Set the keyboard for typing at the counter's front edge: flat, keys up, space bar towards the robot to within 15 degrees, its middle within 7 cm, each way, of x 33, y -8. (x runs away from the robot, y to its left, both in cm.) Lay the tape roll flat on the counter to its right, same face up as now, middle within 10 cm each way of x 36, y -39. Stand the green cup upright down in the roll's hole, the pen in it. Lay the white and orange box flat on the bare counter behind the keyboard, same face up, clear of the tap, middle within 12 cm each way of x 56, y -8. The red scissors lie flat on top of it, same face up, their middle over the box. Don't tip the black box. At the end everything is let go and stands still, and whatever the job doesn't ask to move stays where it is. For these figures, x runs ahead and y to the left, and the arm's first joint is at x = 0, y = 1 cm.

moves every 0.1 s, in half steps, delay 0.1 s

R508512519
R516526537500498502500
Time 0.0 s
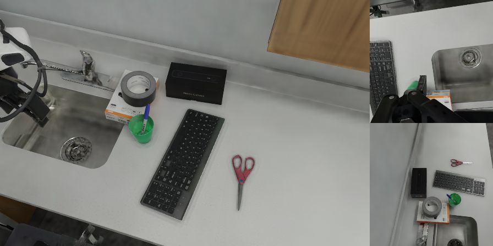C558 R412647340504600502408503539083e423564221

R526540560
R536550577500496504500
R540550578500494504500
R541550584498492504493
R541548586500492504493
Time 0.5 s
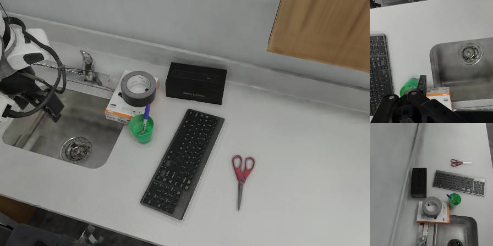C558 R416655349502600502408501539081e424562231

R539548590500492504495
R531536571500494502500
R532536573500494502500
R532538577500492502500
R537544585502492504500
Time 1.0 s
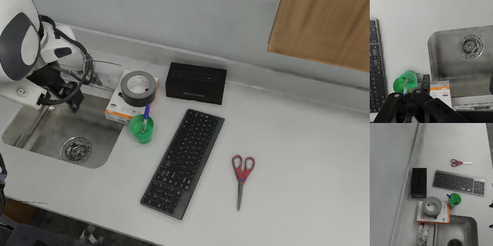C558 R421663362500600501407499537075e428561246

R533536569502494504500
R536540573500494504494
R536542575500492502494
R539546585502492502495
R531536571502492502500
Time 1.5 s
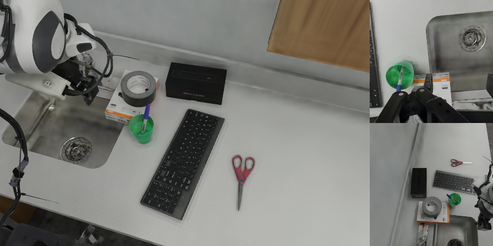C558 R426671373498600501406497535069e431562260

R534540573502494502500
R534542577502492502500
R539546585502492504500
R531538571502494502500
R536542573502494502493
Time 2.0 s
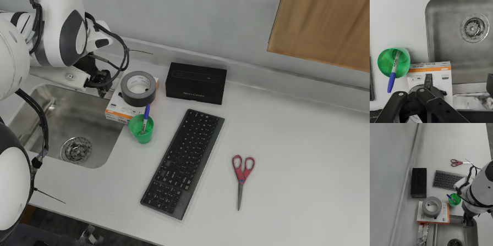C558 R431679384495600502406495533069e436566273

R536544577502492502493
R539548585502492504495
R533538571502494504500
R536542575502494502500
R536544579502492502500
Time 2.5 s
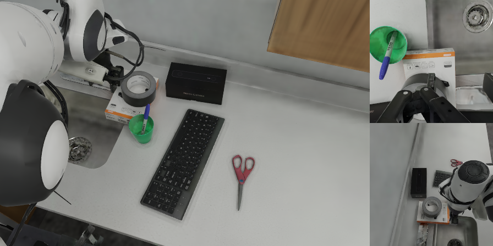C558 R436687395493600501405493531062e440573285

R539548586504492502500
R531538571502494502500
R533538569502494502495
R531534563502494502495
R528530557502494502500
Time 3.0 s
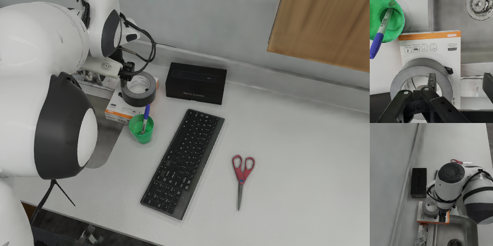C558 R441695407491600502405491529056e444581295

R527526551502494500500
R524520540500494500500
R522516534500494500500
R519512526
R518510522
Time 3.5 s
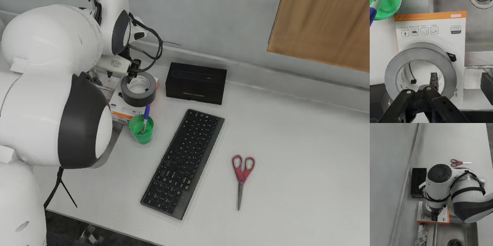C558 R443699414490599503405489528057e446586301

R518510518
R518508516498494498500
R520508516498494498500
R517506512498494498500
R515504509
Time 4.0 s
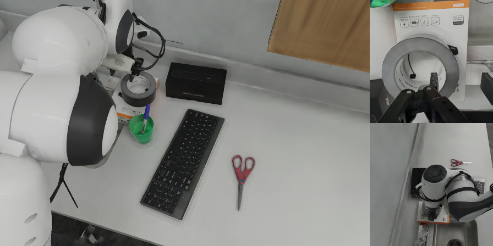C558 R444701417490599504404489527057e446589304

R512502503
R512500501
R512498499
R512498497
R510498499
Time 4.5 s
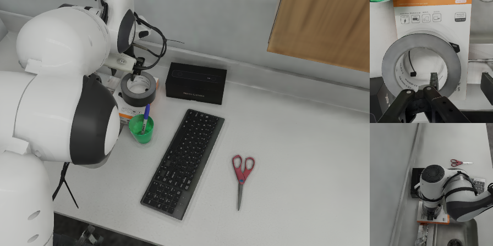C558 R445701418490599503404490526057e447590304

R506498499
hold
hold
hold
hold
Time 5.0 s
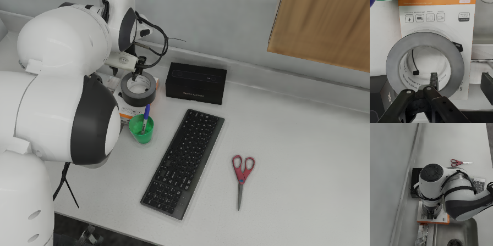C558 R446701417490600502404490525057e447591305

R496520498
R492534499
R492538499
R490540503
R491534507
R491530511
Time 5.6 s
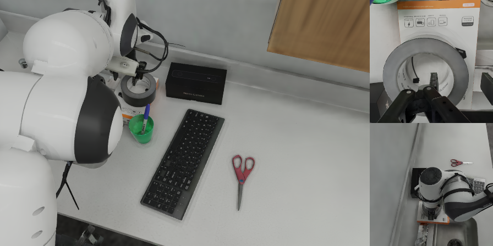C558 R446708416490599500404490525057e447593306

R491526511
R491518511
R493518511
R493518511
R493516511
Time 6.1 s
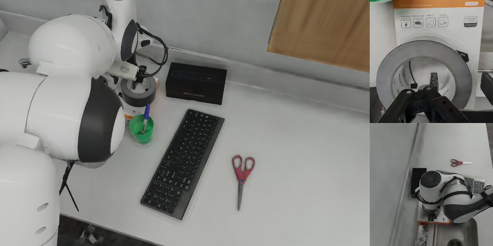C558 R445711416490599500404490525057e448595308

R493514511
R493512511
R495508511
R495504511
R495502511506502499460
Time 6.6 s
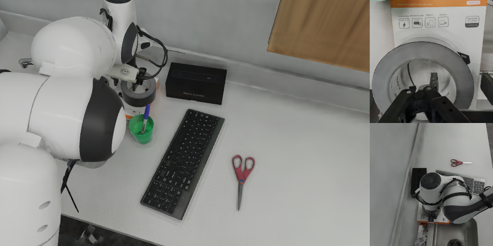C558 R445713416490599500404490525057e448596308

R497502510506502499460
R497502506504502500460
R498504502502502500460
R498502498500502500464
R498500498500502500473
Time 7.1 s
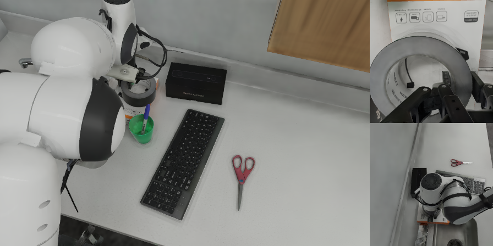C558 R444713418490599502404490524023e447596308

R498500496500502500477
R498500496500502500477
R498500496500502500477
hold
hold
hold
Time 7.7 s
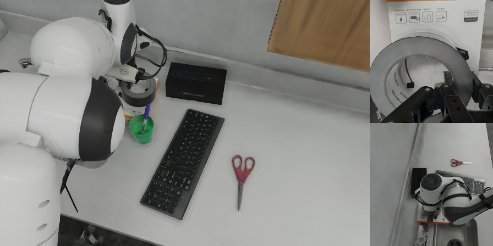C558 R444713418490599502404490525023e447596308

hold
hold
hold
hold
hold
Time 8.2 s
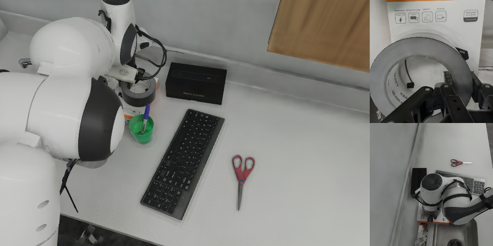C558 R444713418490599503404490525023e447595308

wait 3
R500476498
R500452498
R500410498
R500372498
R507336491
R511318487
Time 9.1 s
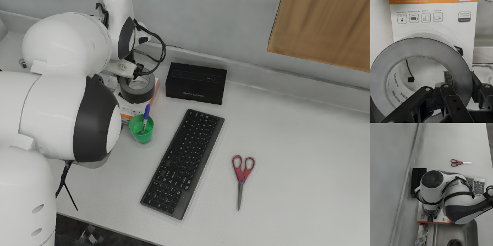C558 R444703418491600503404490526023e446591305

R511360487
R529398471
R545436453
R562454435
R554464442
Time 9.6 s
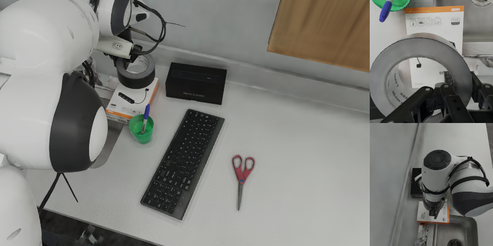C558 R448685413491600503404491527023e445582297

R556470438498496500490
R556476434
R559482428
R550482443
R554488442504494498490
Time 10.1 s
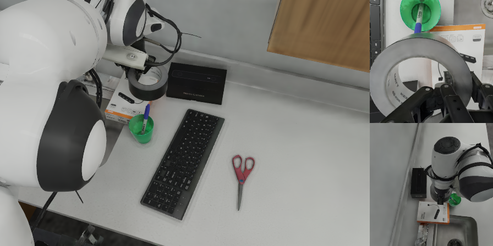C558 R458685401491600500404492528023e447577290

R556492442504494498490
R560496436504494498490
R551492449506494499490
R553492448506494499490
R557492446506494499490
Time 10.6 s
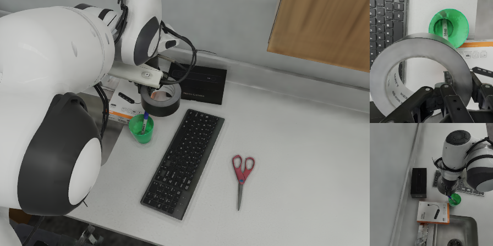C558 R468689389492600500404493528023e448573284

R562494439506494497490
R552490455506494497490
R551492453506494497490
R553492450506494499490
R561496444506494499490
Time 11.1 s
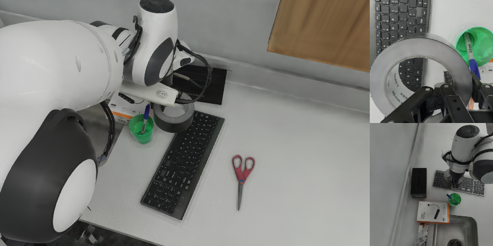C558 R477692378493600499404494528023e448570278

R552492457506494497490
R556492456506494497490
R556492454506494497490
R561494448506494497490
R552490461506494497490
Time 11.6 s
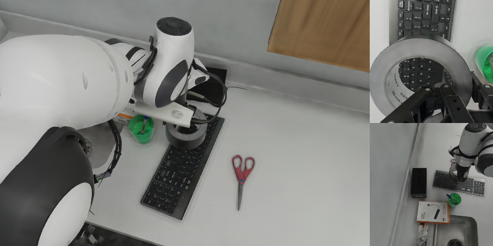C558 R487696366494600499404494529023e449569274

R556492458506494497490
R558492456506492497490
R563496449506492497490
R554492462506492497490
R556492460506494497490
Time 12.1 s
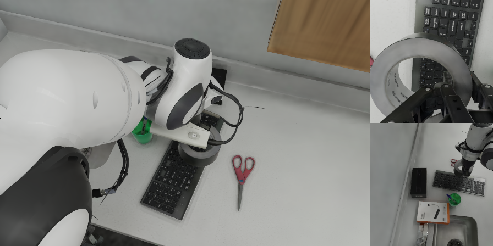C558 R496700355494600499404495528023e451567271

R558492458506494497490
R565496451506494495490
R557492464504492496490
R560492462504492496490
R562494459504492496490
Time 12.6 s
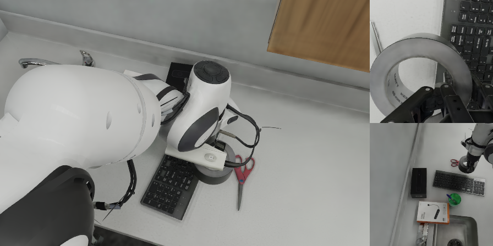C558 R505704344495600499404495529023e452567268

R572496453506492495490
R562494461506492495490
R564494459504492496490
R566496459504492496490
R572500454504492496490
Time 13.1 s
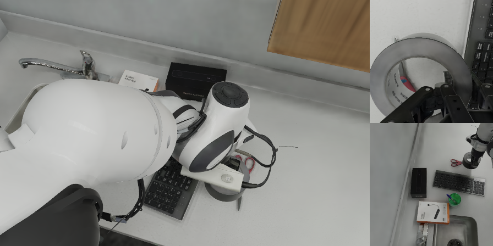C558 R514707333495600499404496529023e455567267

R563498465504492496490
R567500463504492496490
R570504461504492496490
R580508454503492494490
R571508467504492496490
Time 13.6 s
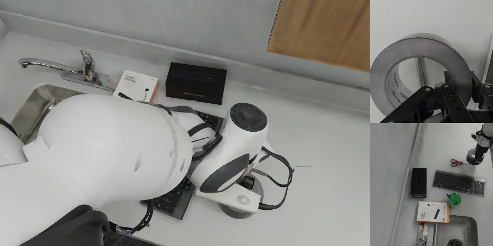C558 R523709322496600499404497529023e457567265

R573510464504492496490
R575512462504492496490
R582514455504492496490
R573510466504492496490
R575512464504492496490
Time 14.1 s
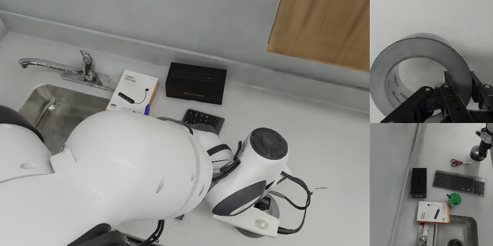C558 R532713310498600499404498529023e461569264

R579512466504492496490
R581512466504492496490
R574508476502494496490
R565518489502494496490
R557524504502492496490
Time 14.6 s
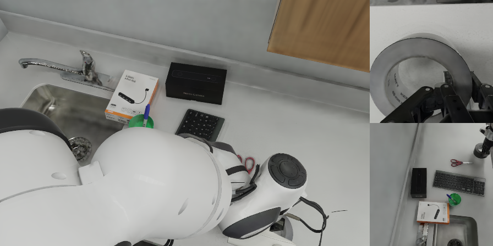C558 R539717301498600499404499529023e465570264

R549528511504492496490
R546524513504492498490
R544522516504492498490
R544516518504492498490
R542514522504492498490
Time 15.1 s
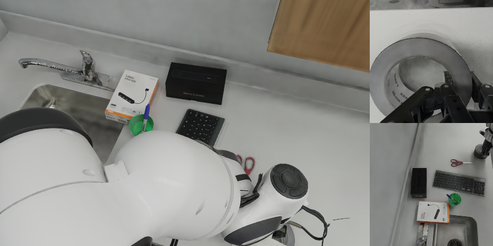C558 R541722299499600498404499529023e469573266

R541510524504492498490
R539510524504492498490
R537510524504492498490
R537510524504494498490
R537506524504494498490
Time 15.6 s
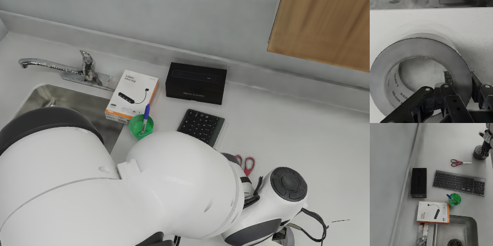C558 R541725299498600498404499529023e471574267

R537502526504494498490
R535500525504492498533
R533500525504492498533
R533500525504492498532
R532500523504492498524
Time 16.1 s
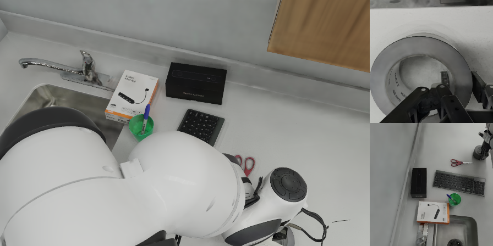C558 R542725299499600498404500528039e472575268

R528502519504494498516
R521504512502496500508
R511504507
R504502502
hold
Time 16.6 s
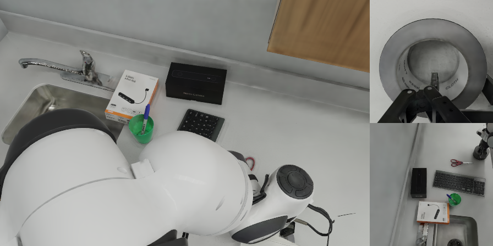C558 R546726302500600500403500525055e474576268

R496496498
R494496499
R494496499
R494496499
R494496499
R494496499
R494496499
R494496499
R494496499
R496496498
R496496498
R496496498
R496496498
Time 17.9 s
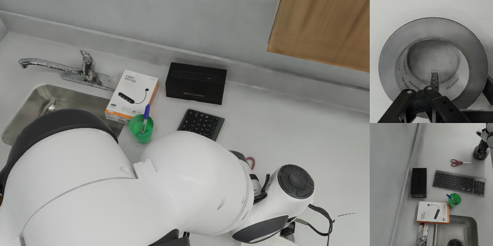C558 R546726302500600500403500525055e474576268

R498498498
hold
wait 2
R500476500
R500450500
R500412500500500500486
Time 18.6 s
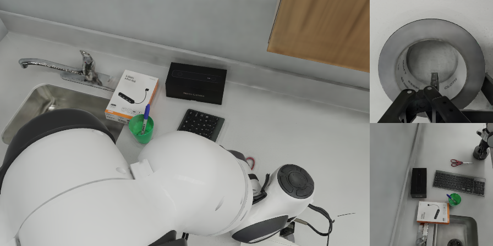C558 R546724302499600500403499525055e471575267

R498384500500500498486
R473398509500500496481
R446422518497498494490
R422452524495498494492
R430476521496498496500
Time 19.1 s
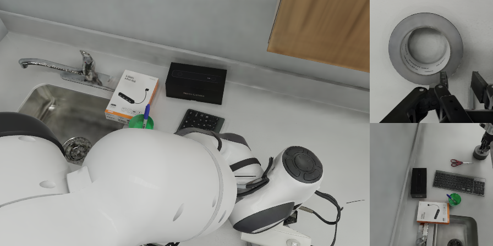C558 R539707306500600502403499524033e461568261

R428486523495500494500
R428490525495500494500
R423490530497500492500
R439490528497498492500
R437490533499498490500
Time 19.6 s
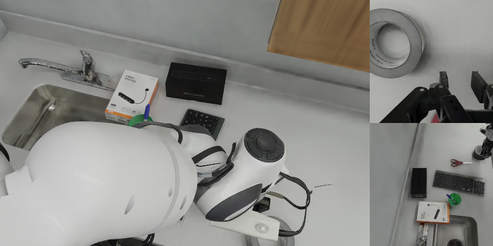C558 R524705311499600499402499522033e452564258

R437490535499498490500
R430492539501498488500
R443494534501500490500
R442494538501500490500
R440494542501500490500
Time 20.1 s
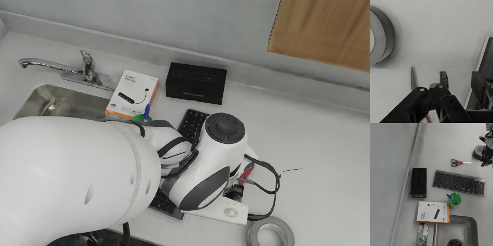C558 R511705317501600498402501520033e447563256

R435492549503498488500
R446494544503498488500
R445494548503498490500
R445492552503498490500
R440492560503498490500
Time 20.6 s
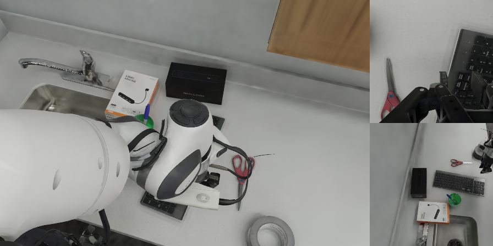C558 R497704325503600498402504517033e442562255

R451494553503498490500
R450494557503498490500
R448494562503498490500
R443494570503498490500
R454494563503500492500
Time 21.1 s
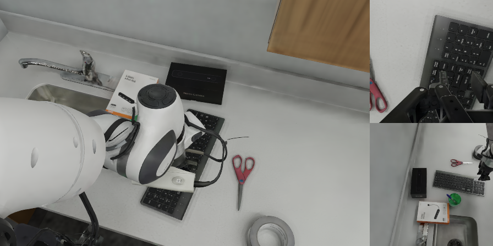C558 R486703333506600498401506515033e439562256

R455492573503500492500
R458492579503500492500
R453494589501498492500
R460500578
R458504583
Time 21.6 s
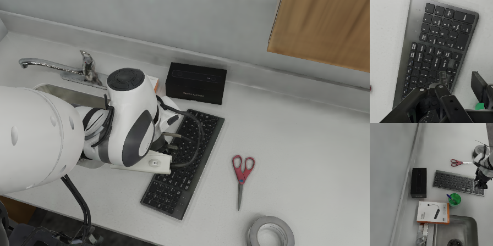C558 R475701343510600499401510513033e438562258

R459506587498498496500
R453504595
R463506586
R459508589500500496500
R459510591497498494500
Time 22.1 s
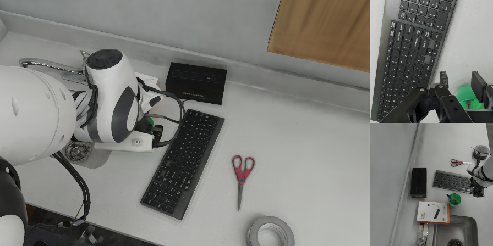C558 R465700355511599499401511511033e439564265

R452510597497498494500
R459510589
R463514586
R470518579500500496500
R473518575
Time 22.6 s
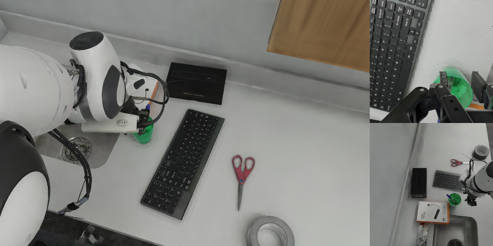C558 R457700366513599499401513509033e440566271

R475518569
R478518561498502496500
R487516548
R492518543
R494520539
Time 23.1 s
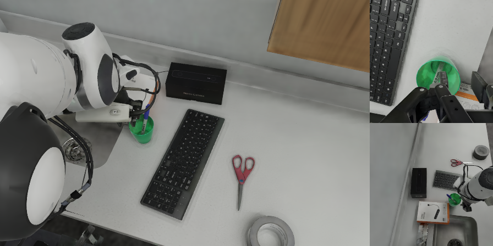C558 R453701372513599499401513508033e441568276

R496522537
R494524537
R494524537500500496500
R492524537
R495522535
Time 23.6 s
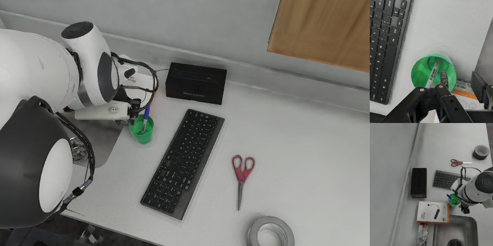C558 R451703375514599498401514507033e442569279

R497518530
R501514528
R503512526
R504512524
R504512522
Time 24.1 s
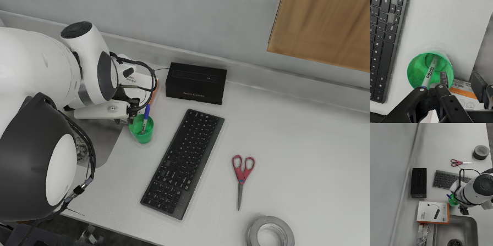C558 R451704376514599498401514507033e443570281

R502512520
R501510514
R501506508
R502500504
R504498500
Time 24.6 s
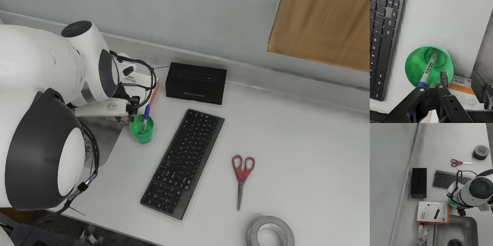C558 R450706379515599498401515508033e443572283

R504496498
R502496496
R500496496
R500496496
R500496496
R502496496
R502496496
R502496496
R500496496
R500496496
R499498494
